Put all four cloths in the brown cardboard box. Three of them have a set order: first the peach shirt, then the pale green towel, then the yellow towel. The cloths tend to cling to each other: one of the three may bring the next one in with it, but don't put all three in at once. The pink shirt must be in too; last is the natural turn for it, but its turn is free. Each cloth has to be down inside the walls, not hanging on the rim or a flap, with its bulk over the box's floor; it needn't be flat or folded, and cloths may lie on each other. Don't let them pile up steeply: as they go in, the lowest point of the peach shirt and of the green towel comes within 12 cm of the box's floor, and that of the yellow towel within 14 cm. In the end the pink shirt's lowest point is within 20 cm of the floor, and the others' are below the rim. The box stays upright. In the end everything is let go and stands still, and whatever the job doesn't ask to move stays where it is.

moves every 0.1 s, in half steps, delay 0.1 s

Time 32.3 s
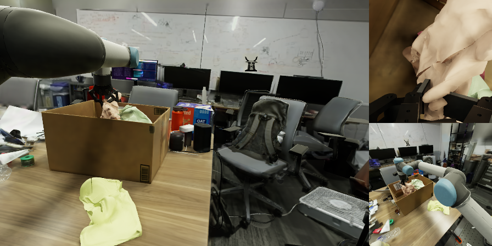C514 R401550475498598517592495539006

R493508493
R493508493
R493508493
R491508492
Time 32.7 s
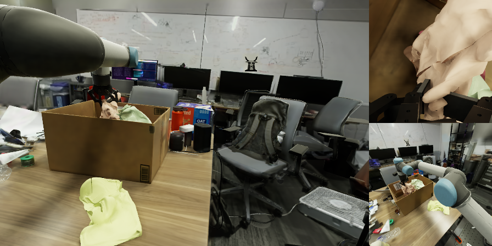C514 R401550474498598517592495539006

R494508492
R494510492
R494510492
R493510493
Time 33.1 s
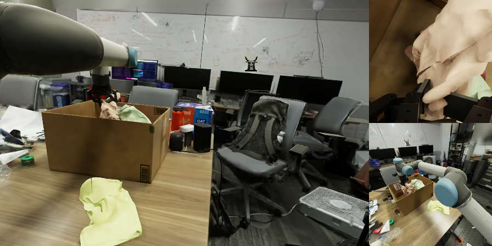C514 R400550474498598517592495539006

R491510492
R491510492
R491510492
R491512492496500499494
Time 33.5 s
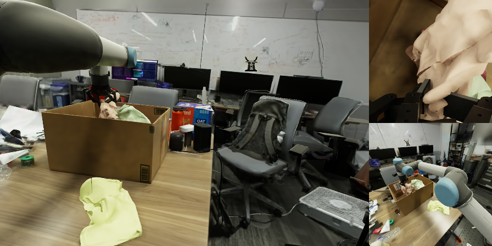C514 R399550473498598517592495539006

R493512493
R494512492
R493512493
R493514493
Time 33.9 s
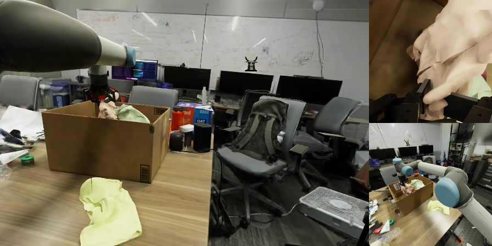C514 R399550472499599517592495539006

R493514493
R494514492
R494514492
R494514492
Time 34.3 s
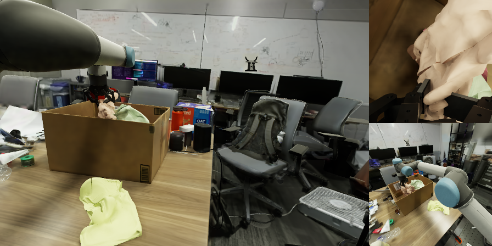C514 R398550472499599517592495539007

R494514492
R494514492
R493514493
R493514493
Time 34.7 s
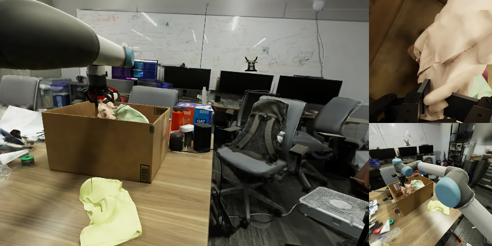C514 R397550471499599517592495539007

R493516493
R492516490
R492516490
R492516490
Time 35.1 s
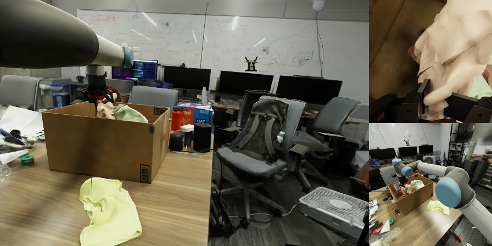C514 R397551470499599517592495539007

R492516490
R494514492
R494514492
R494514492
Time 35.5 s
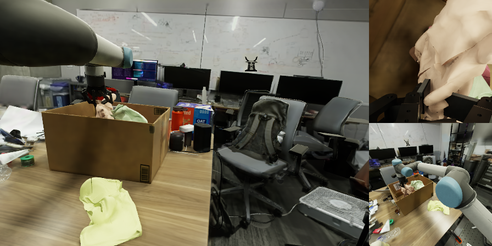C514 R396551470499599517592495539007

R493514493496500499493
R493514493
R493514493
R494514495
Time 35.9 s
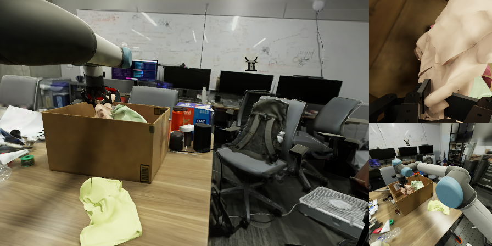C514 R395551469499599516592495539007

R494516495
R494516495
R495516493
R493516493
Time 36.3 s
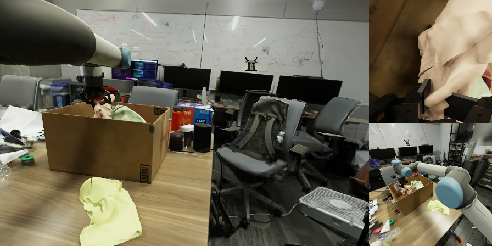C514 R395552468499599515592495539007

R494514495
R494512495
R494510495
R494508495
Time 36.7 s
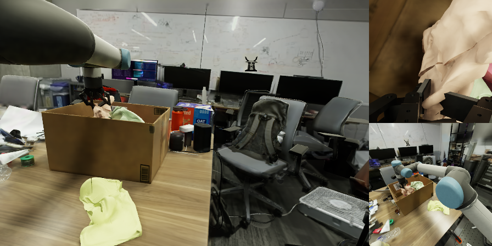C514 R394554468499599515592495539006

R494506495
R494504495
R494502495499498501494
R494502495
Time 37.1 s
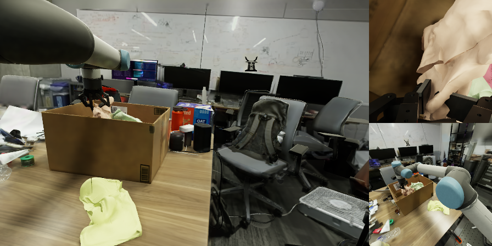C514 R394555467499599514592495539006

R493502496
R493502496
R493502496
R493502496
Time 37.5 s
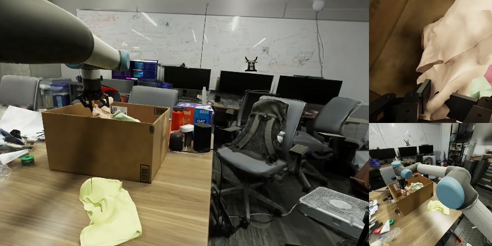C514 R393555466499599514592496539006

R493502496
R493502496
R493502496
R493500496
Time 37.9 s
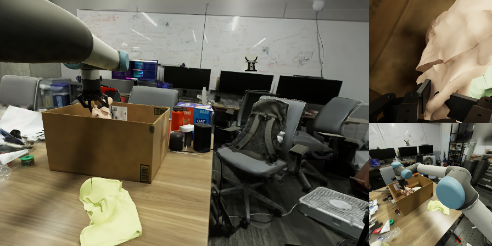C514 R392556466499599514592496539005

R493500496
R493500496499500499494
R493502496
R493502496
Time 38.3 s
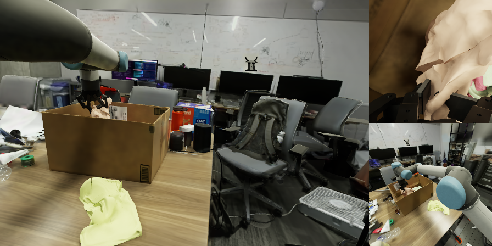C514 R392556465499599513592496539005

R494504497
R494504497
R496506496
R496506496
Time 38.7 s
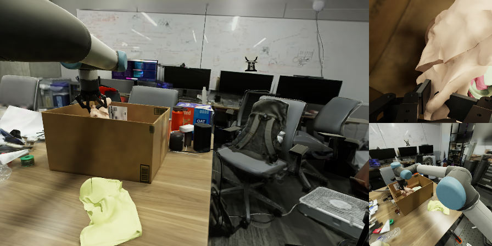C514 R391556465499599513592496539005

R496506496
R496506496
R494504497
R494504497
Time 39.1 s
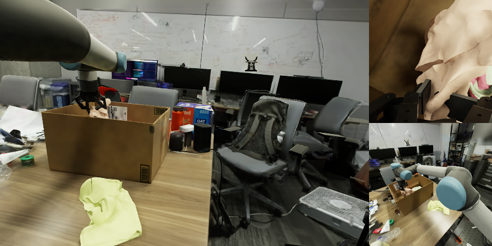C514 R391557464499599513592496539005

R494502497
R494502497
R494502497
R496502496
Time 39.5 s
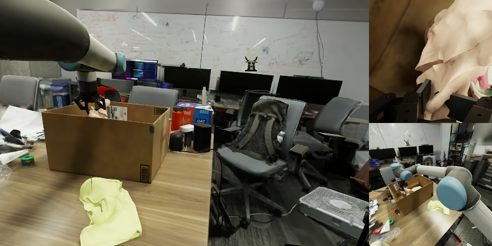C514 R390558464499599513592496540005

R496502496499500499495
R496502496
R496504496
R494504497
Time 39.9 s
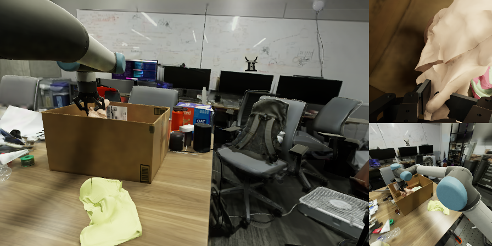C514 R390558463500599512592495539005

R494504497
R494506497
R496508496
R496508496
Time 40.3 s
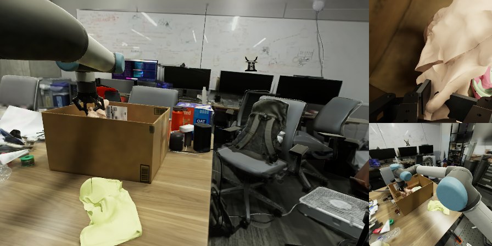C514 R389559463500599512592495539005

R496508496
R496508496
R496508496
R494508497
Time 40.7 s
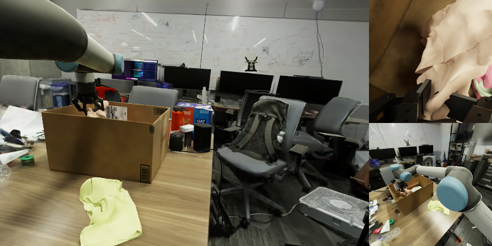C514 R389560462500599512592495539005

R494508497497500500495
R494506497
R494506497
R494510497
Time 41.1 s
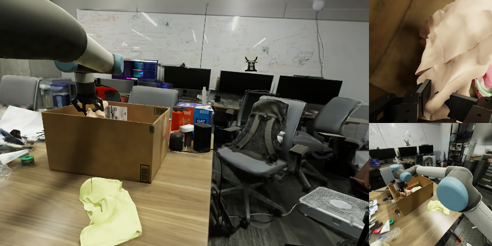C514 R388559462500599512592495539005

R494512497
R494514497
R494516495
R494518495
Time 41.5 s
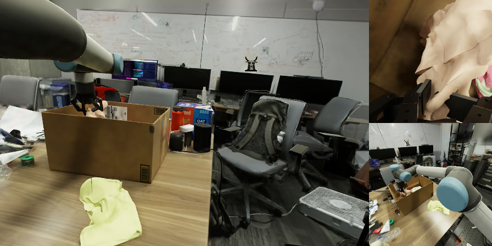C514 R388560462500599511592496539005

R494518495
R494514495
R494512497
R494510497
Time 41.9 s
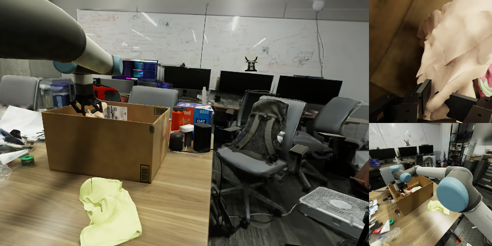C514 R387561461500599511592496539005

R494508497
R494508497
R494508497499500499495
R494508497
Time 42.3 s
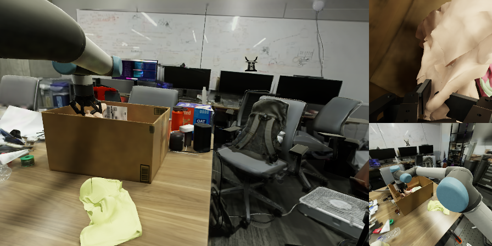C514 R387562461500599511592496539005

R494508497
R496510496
R496512496
R496512496
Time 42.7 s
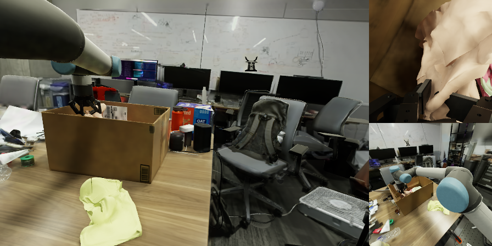C514 R386562460500599511592495539005

R494512497
R494510497
R494510497
R494510497
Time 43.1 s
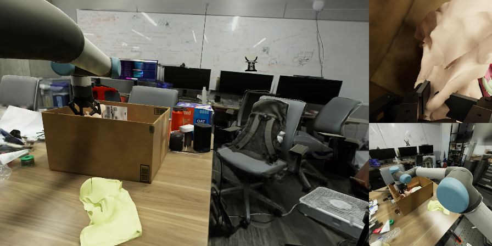C514 R386563460501599510592495539005

R496510496497500500494
R496510496
R496510496
R494512497
